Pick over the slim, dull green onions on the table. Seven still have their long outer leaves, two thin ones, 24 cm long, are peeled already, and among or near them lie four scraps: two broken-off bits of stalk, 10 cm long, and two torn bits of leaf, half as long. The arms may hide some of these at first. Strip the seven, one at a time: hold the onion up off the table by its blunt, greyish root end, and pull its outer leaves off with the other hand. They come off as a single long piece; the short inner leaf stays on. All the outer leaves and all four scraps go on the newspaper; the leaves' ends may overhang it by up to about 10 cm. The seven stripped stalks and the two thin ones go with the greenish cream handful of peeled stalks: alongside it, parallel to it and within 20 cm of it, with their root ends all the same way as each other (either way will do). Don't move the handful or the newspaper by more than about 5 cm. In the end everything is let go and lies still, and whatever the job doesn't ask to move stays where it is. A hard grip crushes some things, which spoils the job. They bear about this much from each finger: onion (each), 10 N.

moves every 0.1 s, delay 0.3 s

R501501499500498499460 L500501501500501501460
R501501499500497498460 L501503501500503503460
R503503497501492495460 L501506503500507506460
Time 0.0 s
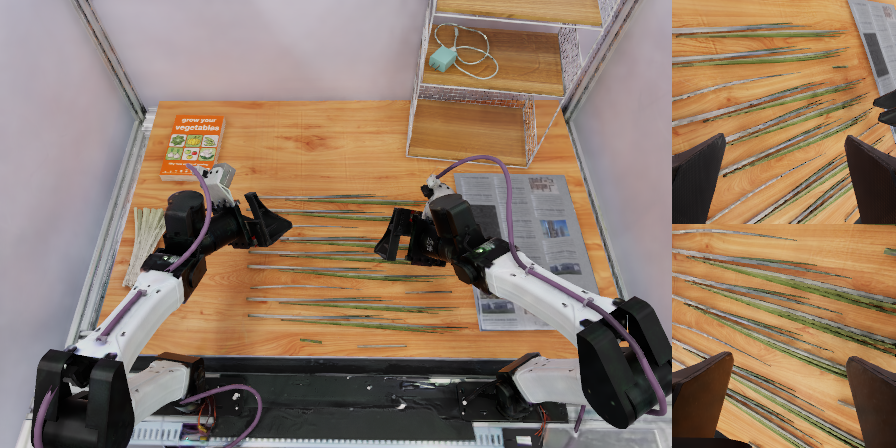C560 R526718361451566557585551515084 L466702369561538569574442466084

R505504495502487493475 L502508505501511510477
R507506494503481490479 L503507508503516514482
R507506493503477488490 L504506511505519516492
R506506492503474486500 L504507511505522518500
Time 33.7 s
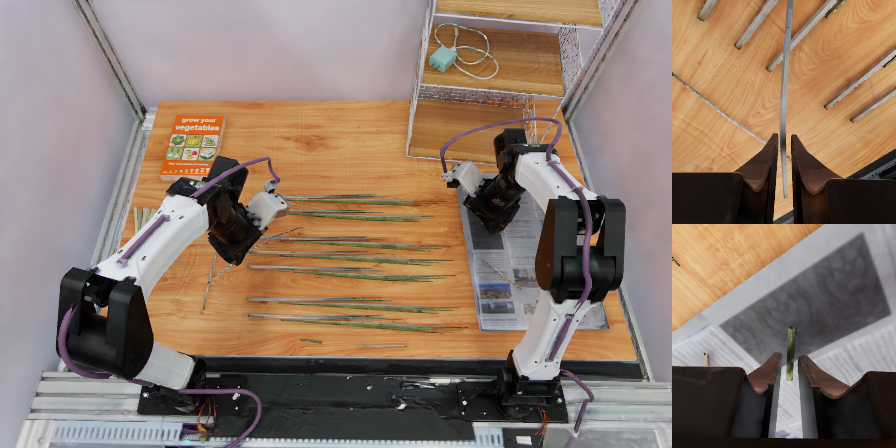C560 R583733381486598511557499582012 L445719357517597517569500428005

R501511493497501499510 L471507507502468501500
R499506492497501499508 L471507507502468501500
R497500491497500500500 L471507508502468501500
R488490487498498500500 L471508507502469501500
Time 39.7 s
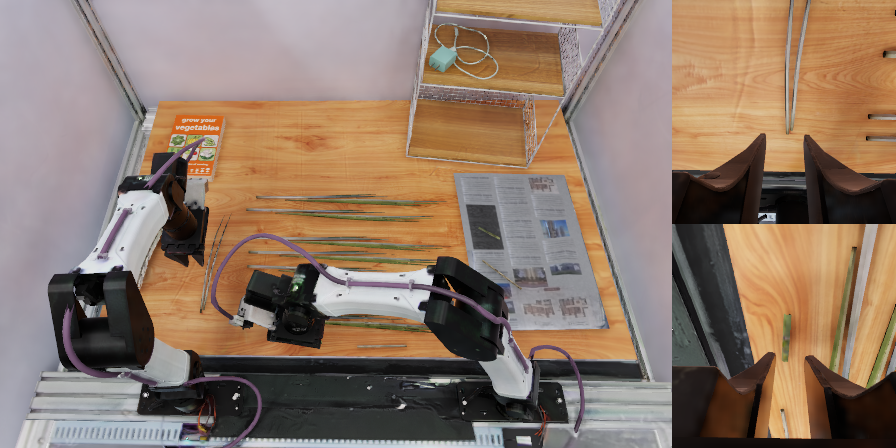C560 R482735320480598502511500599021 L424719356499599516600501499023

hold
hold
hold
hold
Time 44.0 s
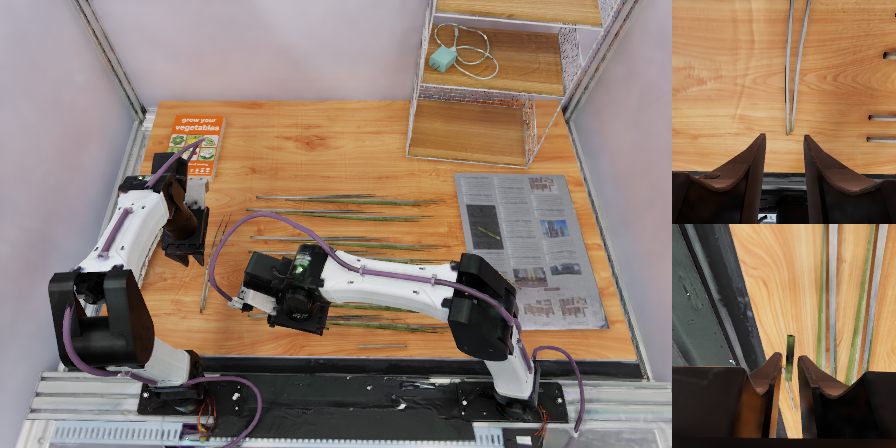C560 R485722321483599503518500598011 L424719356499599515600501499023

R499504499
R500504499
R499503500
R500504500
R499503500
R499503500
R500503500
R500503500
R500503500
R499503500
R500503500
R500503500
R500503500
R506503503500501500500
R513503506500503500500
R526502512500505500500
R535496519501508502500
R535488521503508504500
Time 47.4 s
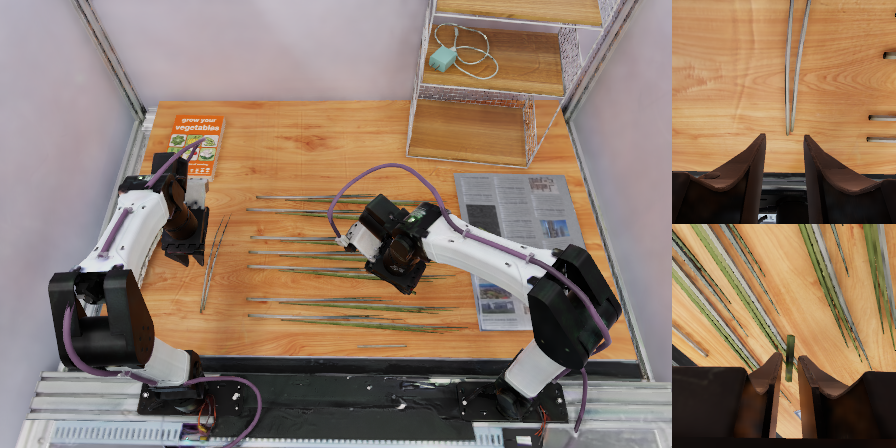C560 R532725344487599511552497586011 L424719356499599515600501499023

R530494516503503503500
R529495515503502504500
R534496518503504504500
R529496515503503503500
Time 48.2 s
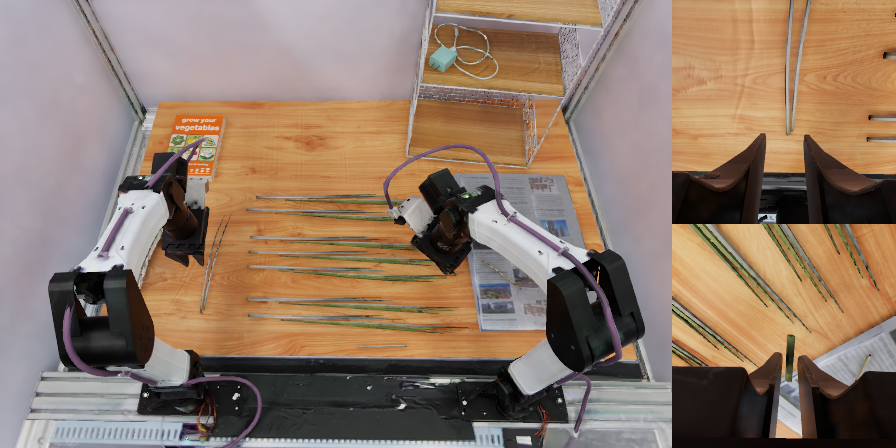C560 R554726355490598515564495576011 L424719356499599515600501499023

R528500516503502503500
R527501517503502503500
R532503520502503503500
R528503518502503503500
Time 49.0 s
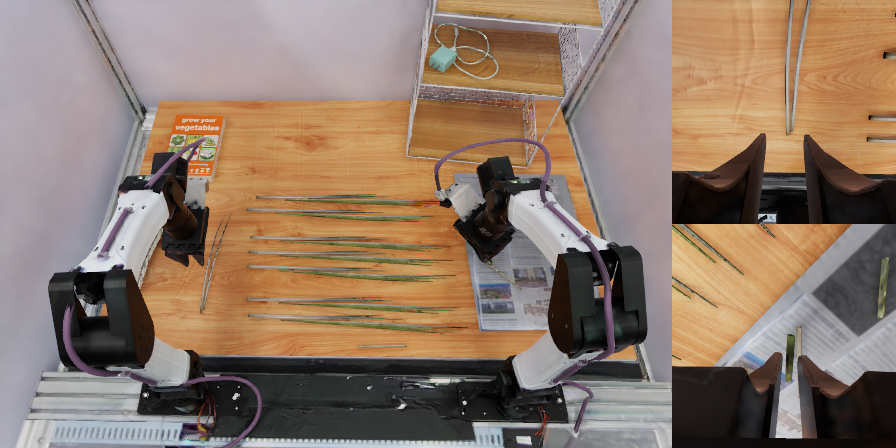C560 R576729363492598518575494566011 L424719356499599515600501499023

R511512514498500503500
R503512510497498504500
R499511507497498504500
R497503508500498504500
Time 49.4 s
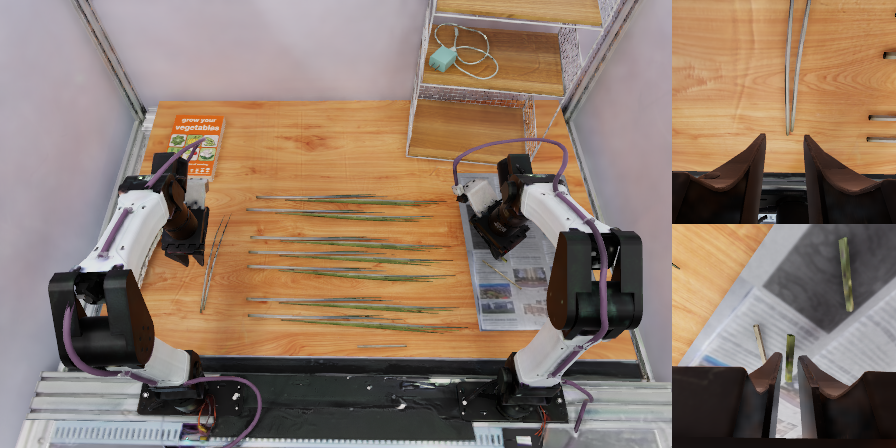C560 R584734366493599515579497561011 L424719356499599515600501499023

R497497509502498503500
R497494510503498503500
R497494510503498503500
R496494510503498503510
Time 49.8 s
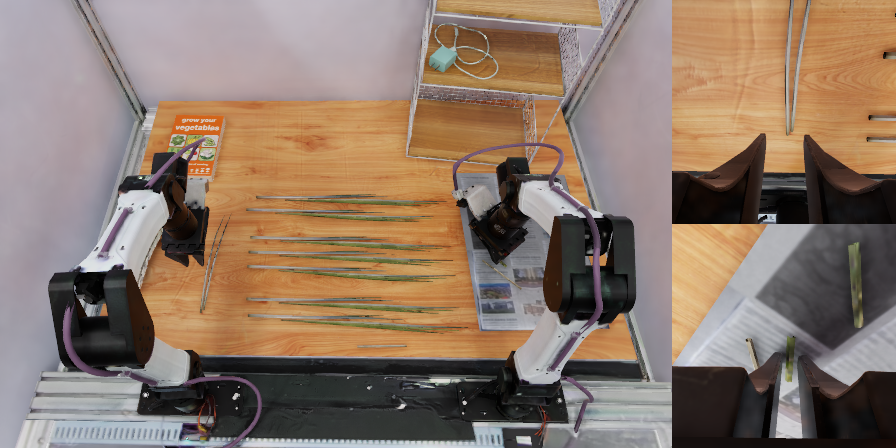C560 R585738365492599509578500562011 L424719356499599515600501499023

R496494510503498503510
R497495508503499503509
R498497504
hold
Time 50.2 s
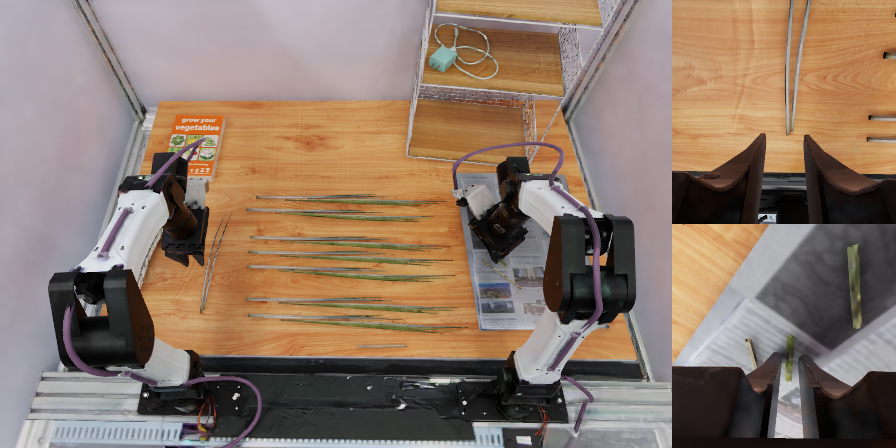C560 R585738366491599510578500563016 L424719356499599515600501499023

hold
R497494498500498500500
R495490496500497500500
R486482489500492500500
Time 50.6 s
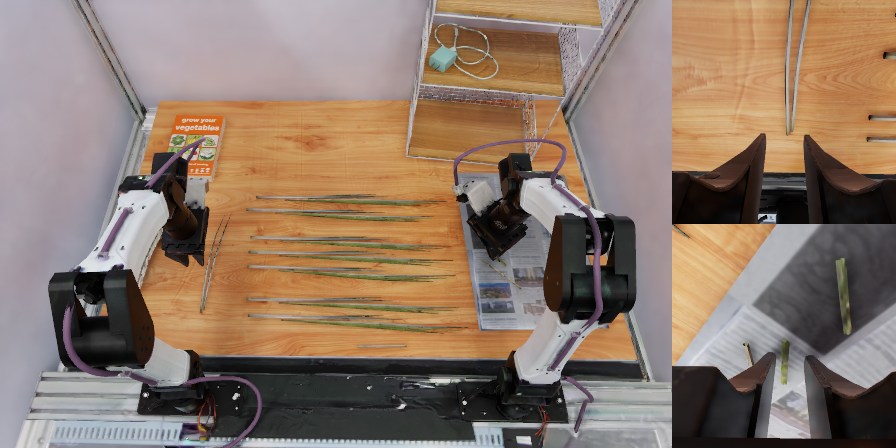C560 R584737368489599512577501563021 L424719356499599515600501499023

R478475481500489500500
R468473473501485500500
R461474467501484501500
R461482461499484501500
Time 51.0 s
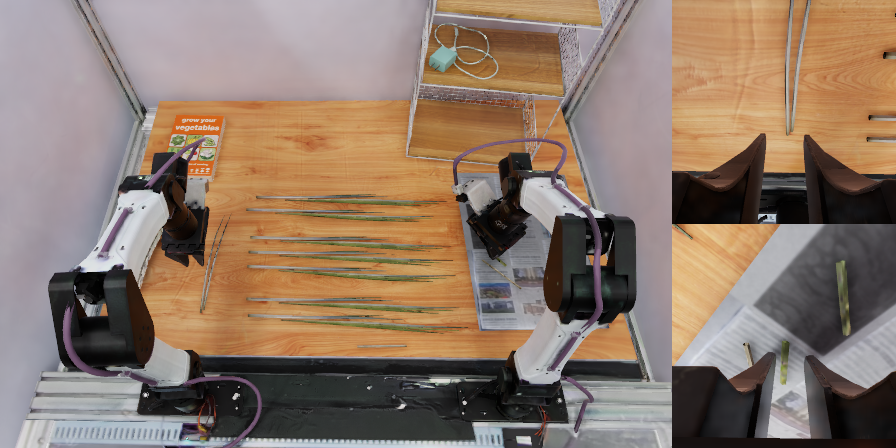C560 R583735368488599512575501566021 L424719356499599515600501499023

R463493456496485500500
R463500455496486500500
R463503455496487499500
R472502462497491499500
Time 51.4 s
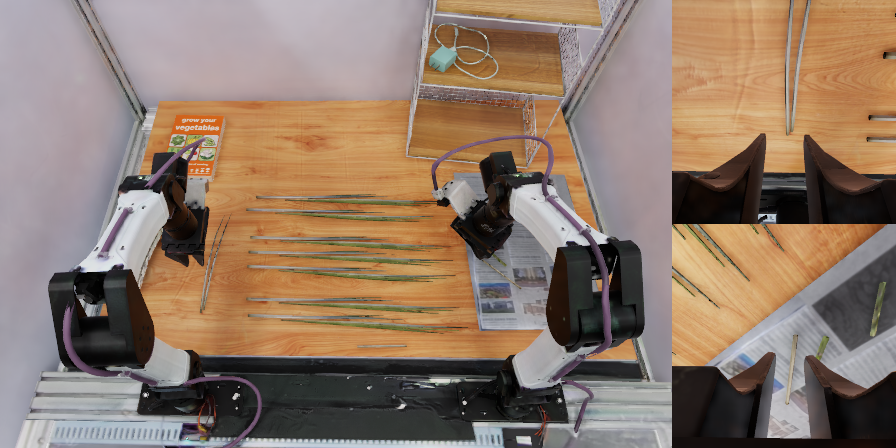C560 R570727362485598515563498578021 L424719356499599515600501499023

R473501465498492500500
R473502465498493500500
R468503460498491499500
R473502466498493499500
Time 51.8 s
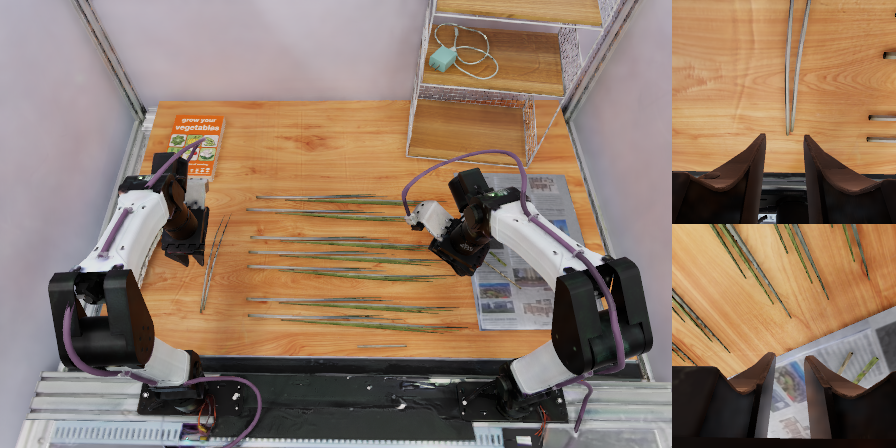C560 R559727353482598512550498587021 L424719356499599515600501499023

R474502468499494499500
R476502468499495499500
R471503464499493499500
R477503470500494499500
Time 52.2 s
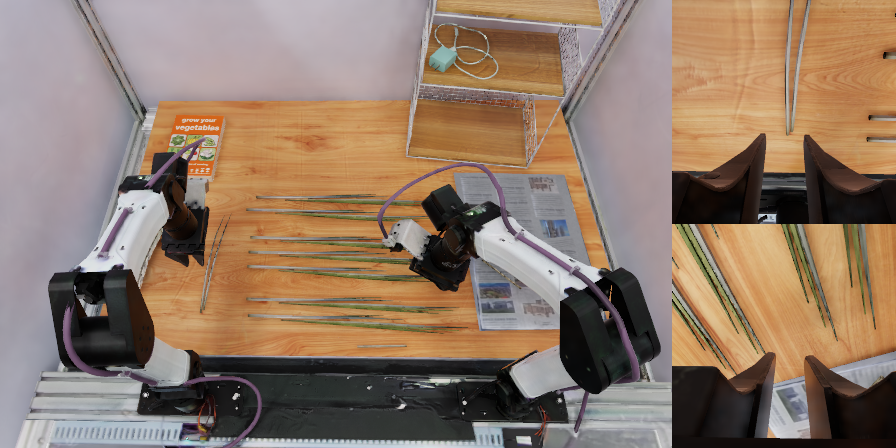C560 R550727346480598509539499592021 L424719356499599515600501499023

R477504472501494499500
R477506472502495498500
R471506468502492499500
R478506475502494498500
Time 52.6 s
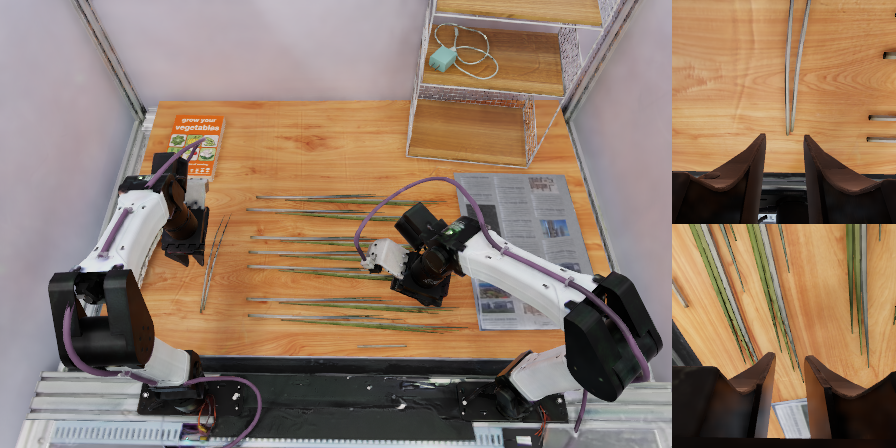C560 R540727337478597506528501596021 L424719356499599515600501499023

R480510477502495498500
R481513479502496498500
R478516477502494498500
R481516480502495498500
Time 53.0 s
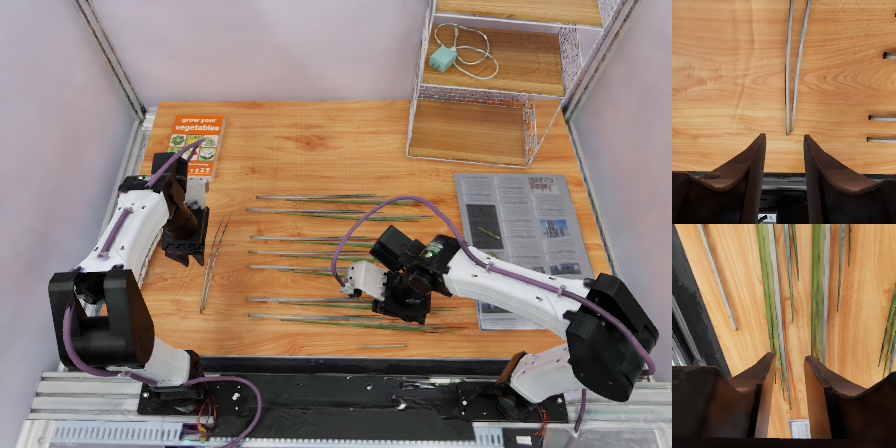C560 R530727329476597503516500599021 L424719356499599515600501499023

R486515485502497498500
R490514489503499498500
R492514490503499498500
R494513491502499497500
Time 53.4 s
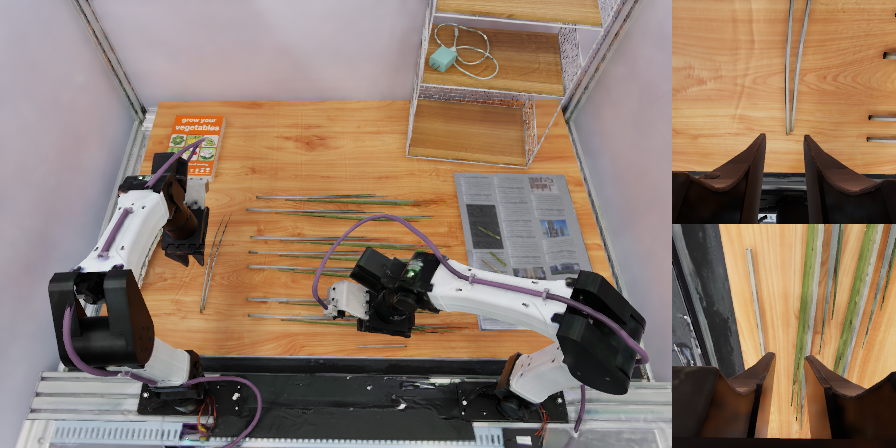C560 R522729323475597501506500600021 L424719356499599515600501499023

R496512492502500497500
R498511493502500497500
R499509495503501498500
R498508496503501498500
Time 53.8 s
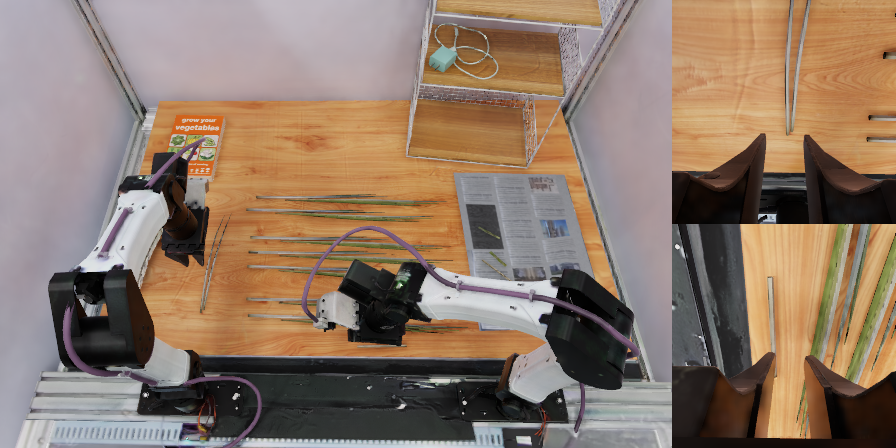C560 R518732320475597501501500600021 L424719356499599515600501499023

R498509496503501498500
R500510495502501498500
R501508496502501498500
R503506498502502498500
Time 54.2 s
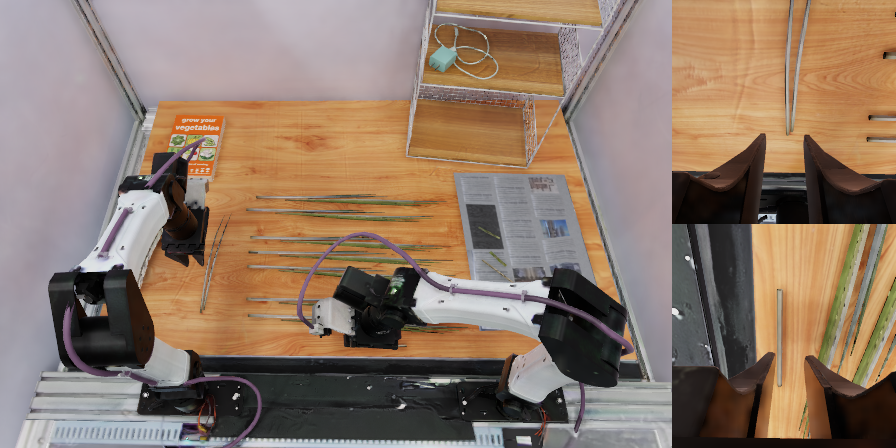C560 R516733318475597501499499600021 L424719356499599515600501499023

R504506498502502498500
R505506498502502497500
R505506498502502497500
R505506498501502497500
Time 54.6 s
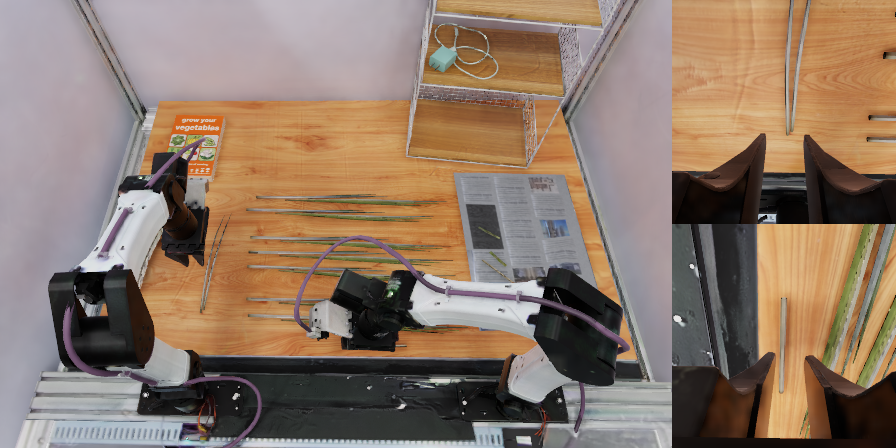C560 R515734318475597501498499600021 L424719356499599515600501499023

R506505499501502498500
R504503500
R502501500
hold
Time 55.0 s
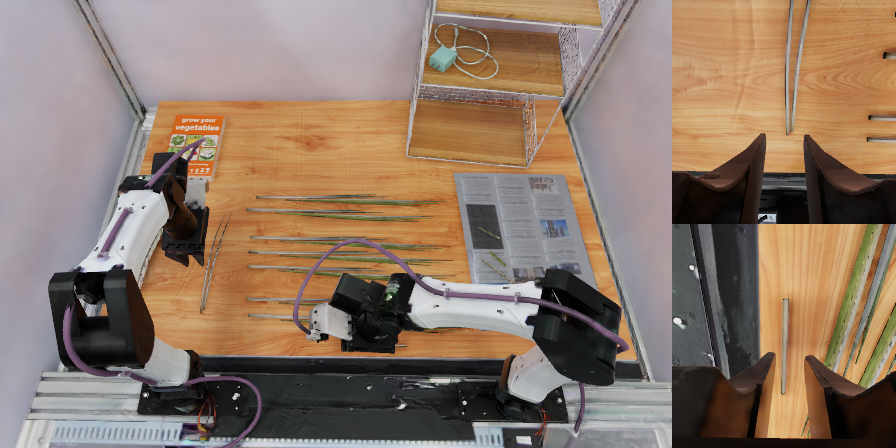C560 R516735317476597502499498600021 L424719356499599515600501498023

hold
hold
hold
R500502500499501499500
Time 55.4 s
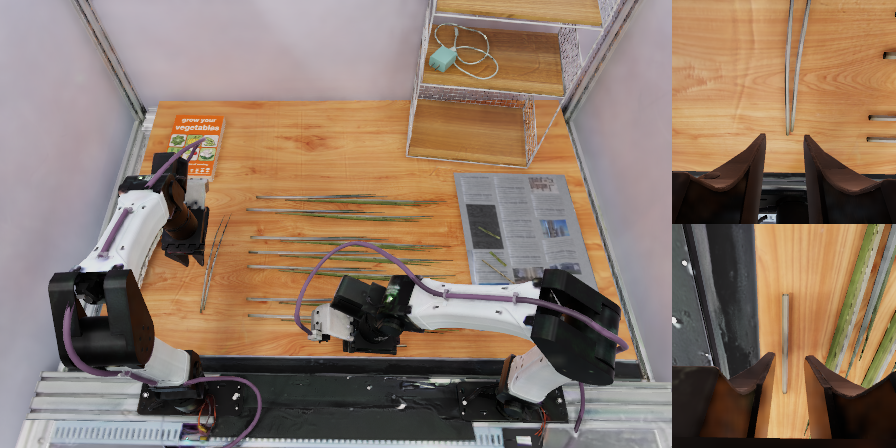C560 R516736317477597503501497600021 L424719356499599515600501498023

R501505499499502498500
R502506499498502497500
R503508499498502496500
R503509499498501496500
R503509499498501496500
R503509499498501496500
R503509499498501496500
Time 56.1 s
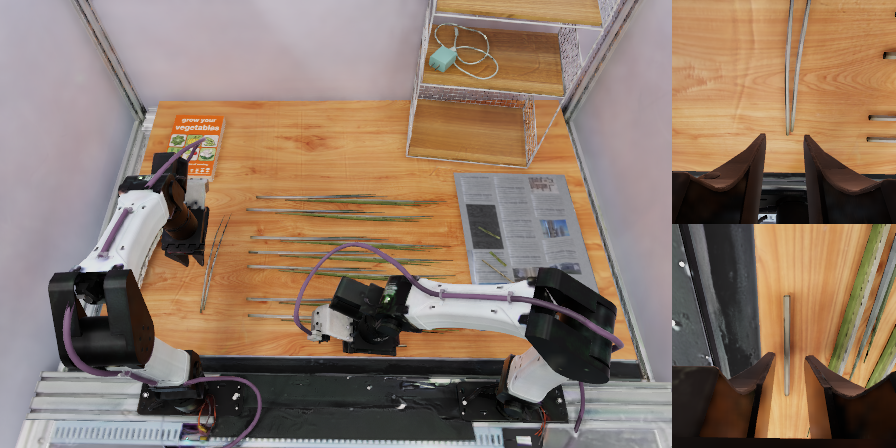C560 R517737317479598502502498600021 L424719356499599515600501498023

R503508499498500496500
R503508499498500496500
R500500500500500500500
hold
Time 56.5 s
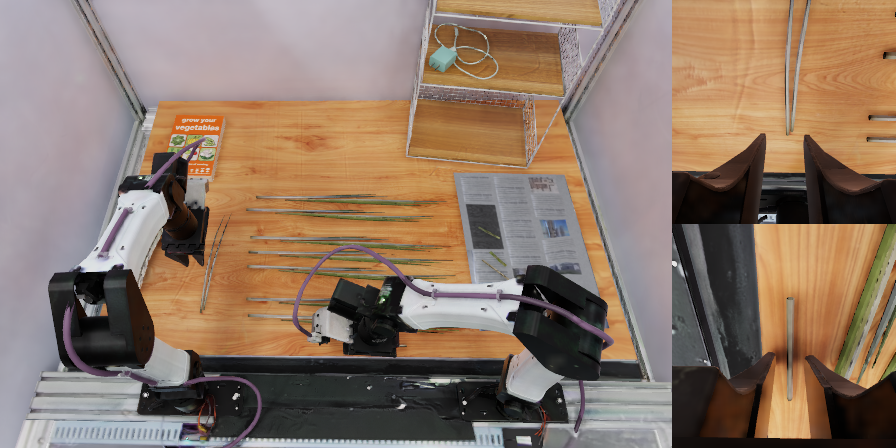C560 R518739316483599501502500600021 L424719356499599515600501498023

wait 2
R501501500500500499484
R501502500500500499484
R501502500500500499490
R501502499
R501495499
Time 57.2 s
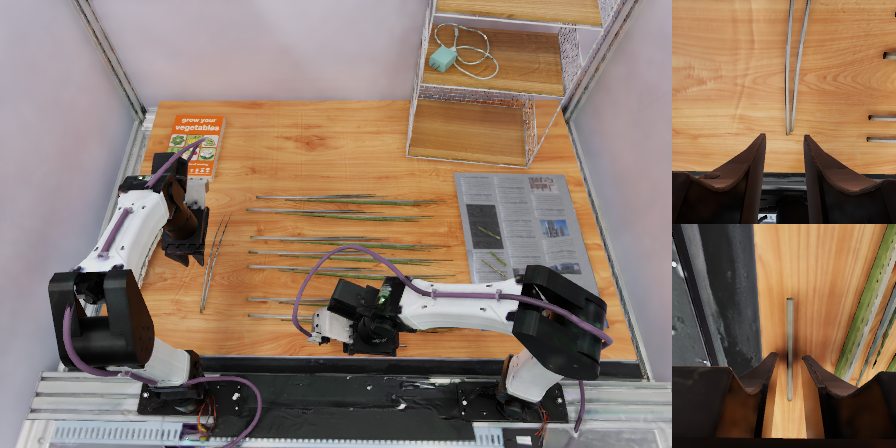C560 R518739316483599501502500600010 L424719356499599515600501498023

R501488500
R507474502
R513459505
R513457507
R513460508
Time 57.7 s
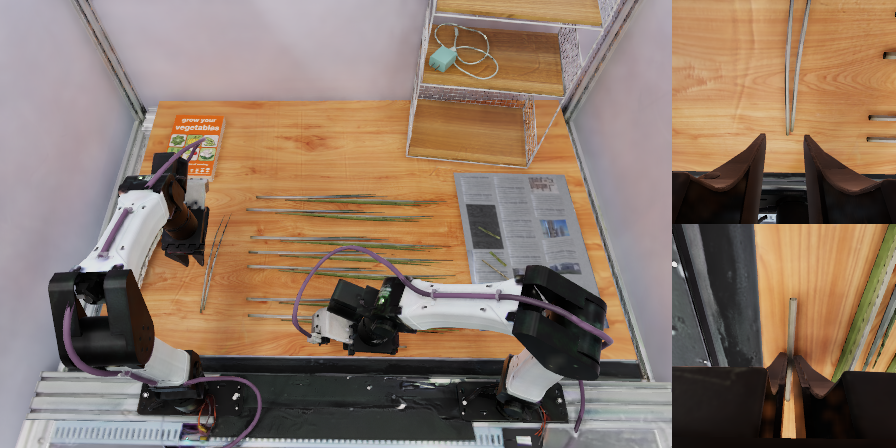C560 R518739316484599501502500600003 L424719356499599515600501498023

R512475506
R511486503
R506490502
R503490503
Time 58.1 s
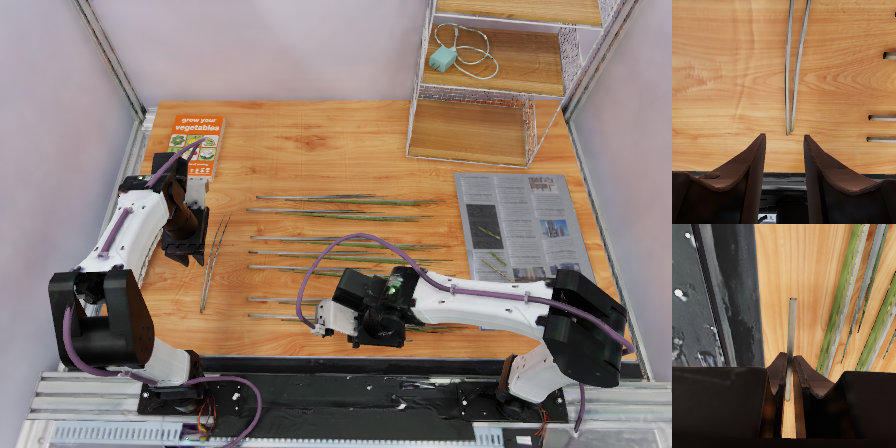C560 R521730317483598502504499600003 L424719356499599515600501498023

R501490504
R500490504
R500491504
R499492502
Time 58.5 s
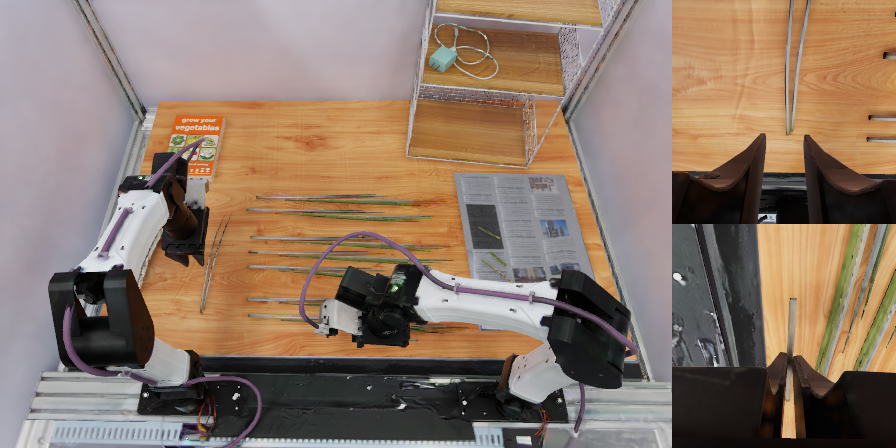C560 R522730317485599501503500600003 L424719356499599515600501498023

R499495500
R499498499
hold
hold
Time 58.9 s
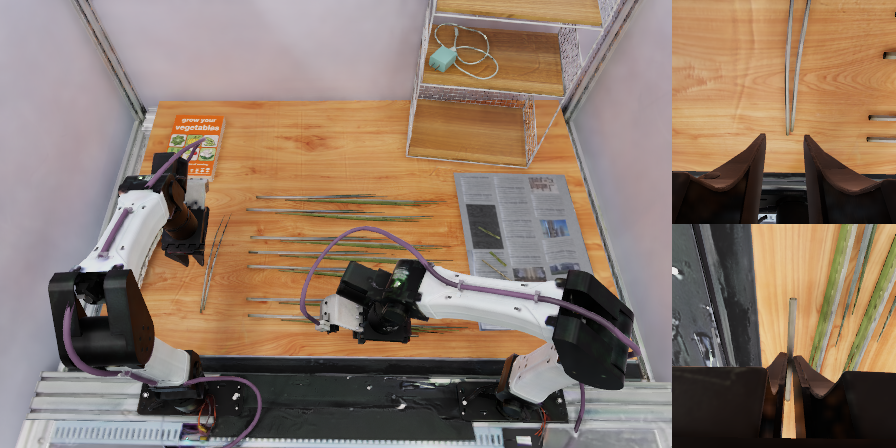C560 R522727318484599501502499600003 L424719356499599515600501498023

hold
hold
hold
R506501503500503501500
R512501505501505501500
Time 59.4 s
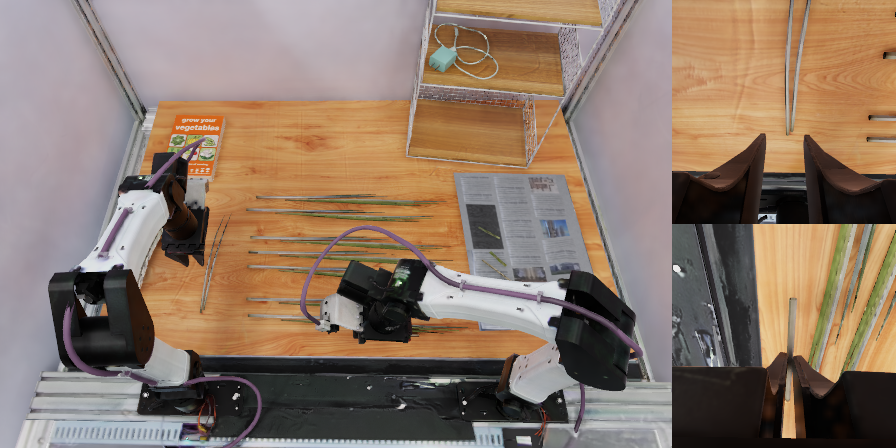C560 R522727318484599501502499600003 L424719356499599515600501498023

R525501511502510501500
R538503515502514501500
R540506514502514500500
R542507515502515499500
R542507514503514499500
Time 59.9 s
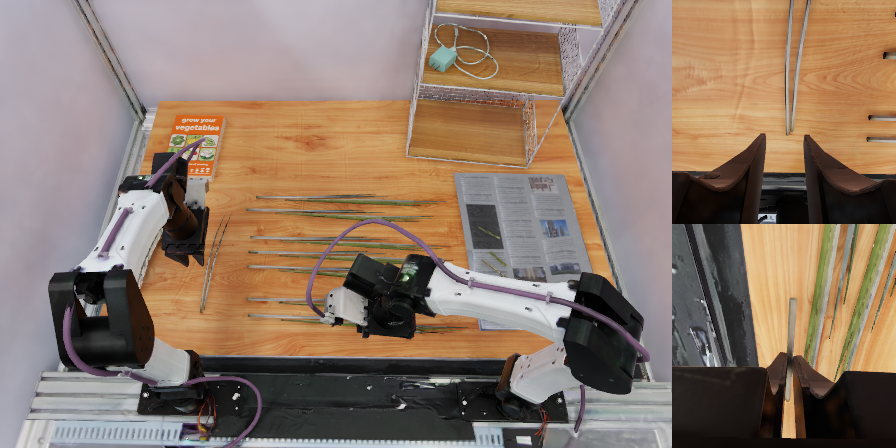C560 R527725321481598503509499600003 L424719356499599515600501498023

R546508516503515498500
R536508512503511498500
R536507512503511498500
R538508512502511497500
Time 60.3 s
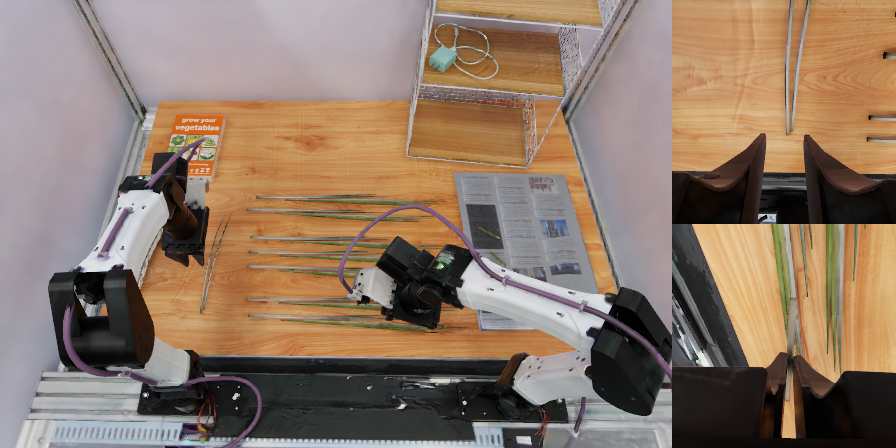C560 R537725326480598508525497597003 L424719356499599515600501498023

R546509514502514497500
R537508511502511497500
R536509509501510497500 L501500499500501500500
R537510509501510497500 L502500499500502500500
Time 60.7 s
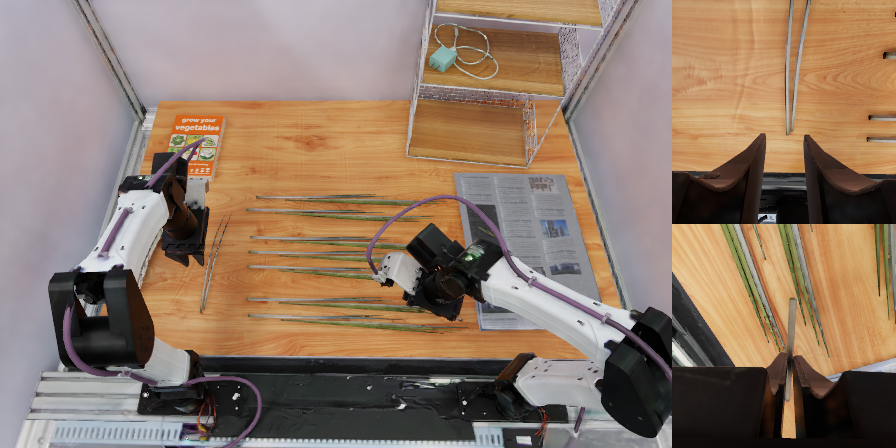C560 R547725331480597514539495592003 L424719356499599515600501498023

R545510512501513498500 L503501498500503500500
R535510508501510498500 L502501498500503500500
R531509509501508499500 L504502497501506500500
R531510510501508500500 L506502495501509500500
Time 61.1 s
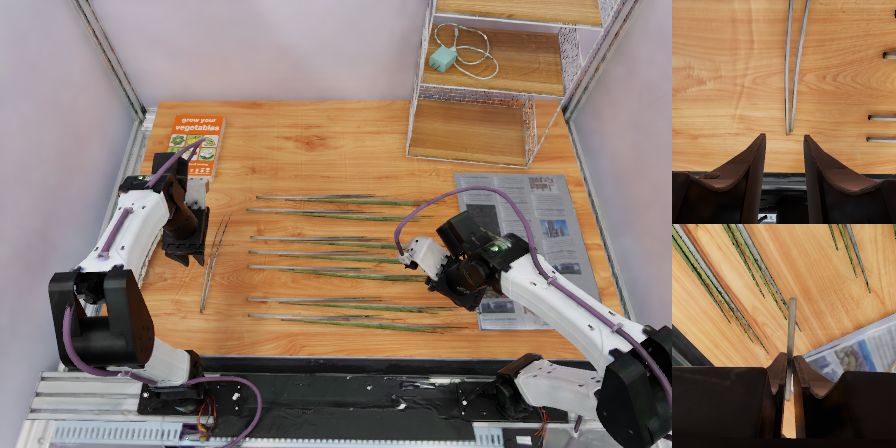C560 R560725337484597520555492583003 L424719356500599515600501498023

R539510515502512500500 L508503494502512500500
R530510512502510500500 L507500498503510499500
R527514511500508500500 L509499498505514499500
R528517512498509501500 L513500497506518499500
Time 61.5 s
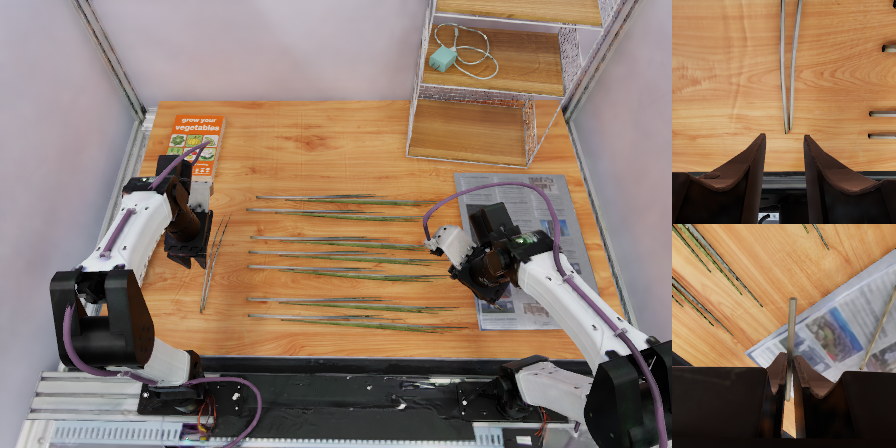C560 R570725340486596523564491576003 L425721355500599514600501494023

R527518510497509501500 L513501496505518499500
R524522507494508501500 L516501494505521498500
R513524505492503502500 L517501495506523498500
R506525502491501502500 L520503493506527498500
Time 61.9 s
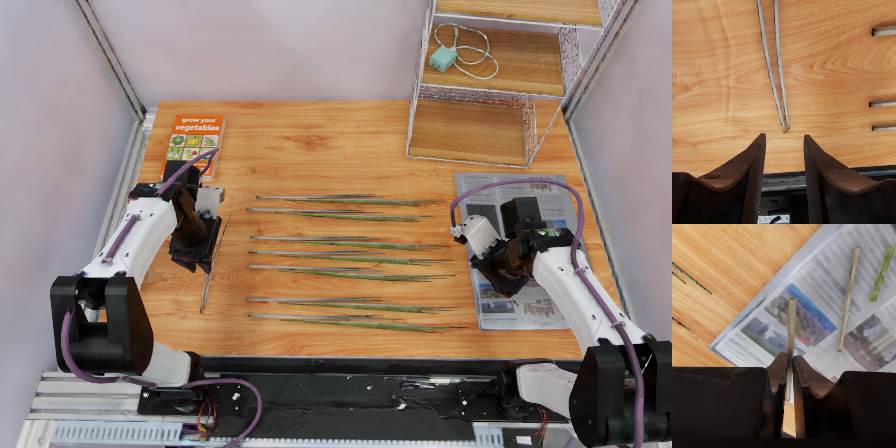C560 R580727343489596525574491567003 L428722352502599514598501481023

R504523500491501502500 L523503492506529498500
R501514502496500501500 L523503493507530497500
R499508504 L522504493507530497500
R500505505 L522504493507530497500
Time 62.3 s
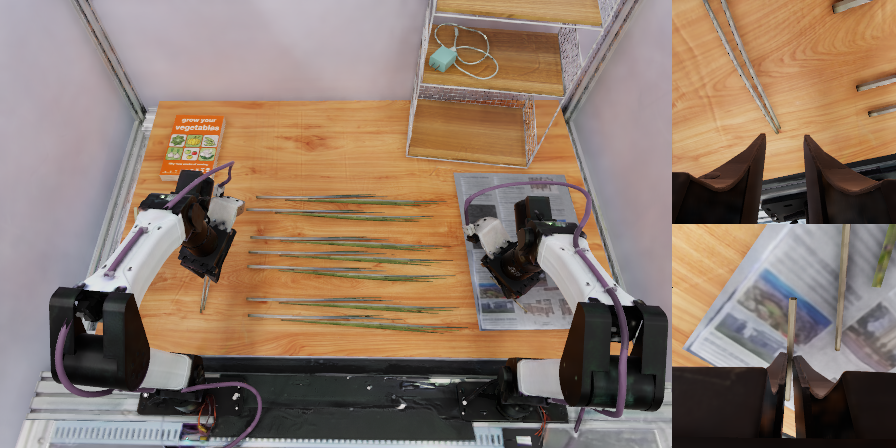C560 R585734342490598515578499563003 L433723349506599515592500460023

R500504504 L523504493507530497500
R500504504500499500518 L523504494506530497500
R500504503500499500518 L523505493506530497500
R498500502501498502514 L523506493506530497500
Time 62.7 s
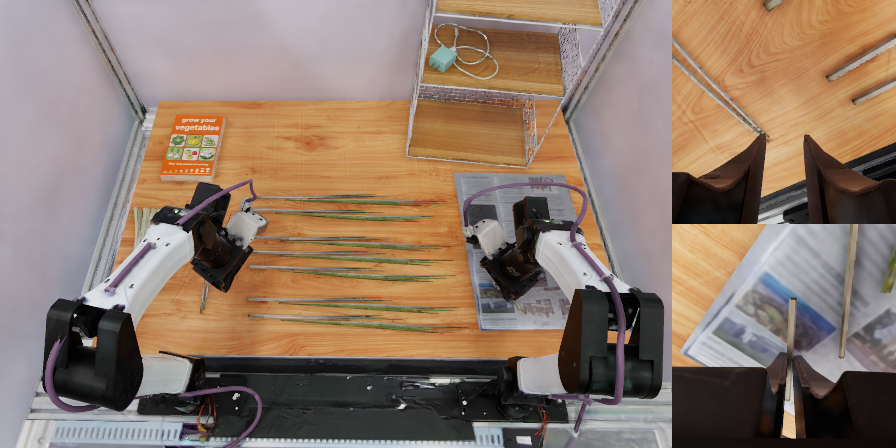C560 R585735342489599513578501563003 L440725345513598516574501433023

R497495502502497503500 L523507493506530497500
R493484500505494506500 L523508493506530496500
R490474499507492509500 L523508494506530496500
R481465496509488512525 L523509494506530496500
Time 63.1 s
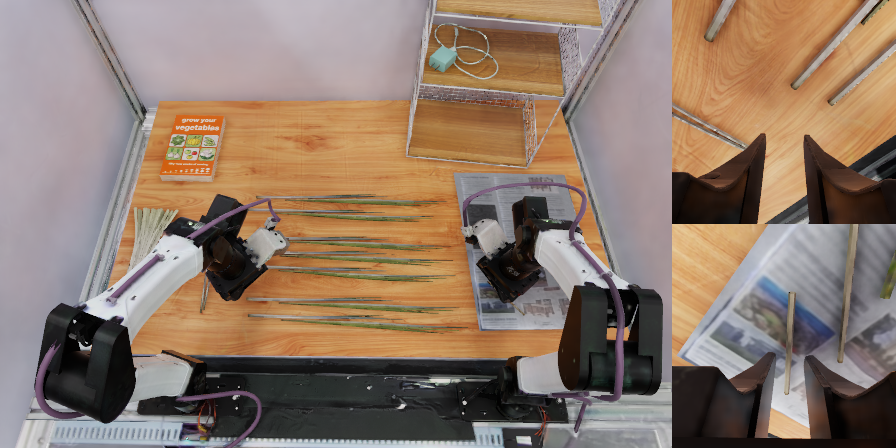C560 R585736343488599512577501564021 L446728341518597513552502415023

R473461491510484515525 L524509494506530496500
R461468485509482518519 L523508494506529496500
R454476480509481519500 L522508494506527495500
R462486483505485515500 L517504498505519496500
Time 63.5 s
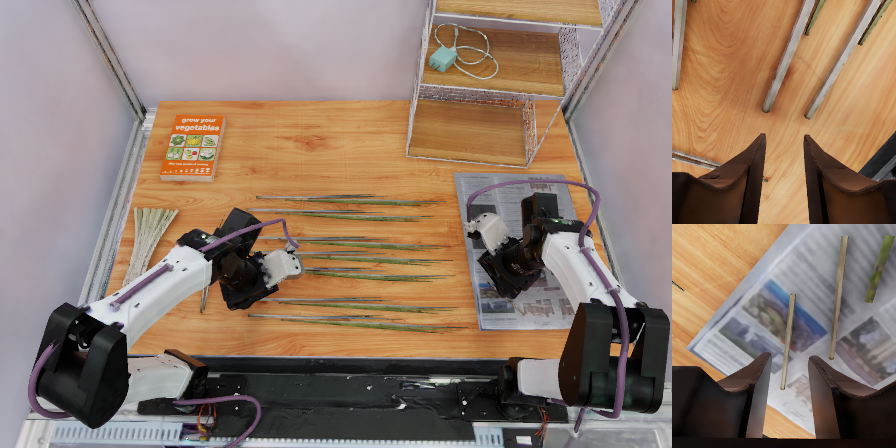C560 R582728345479595522571500570044 L452731338523597509526503404023

R457493481504485515500 L514503499504515496500
R454500477503484515500 L512501501504512496500
R459504477502487513500 L510501500503510496500
R457500480505486514500 L508501499502508496500
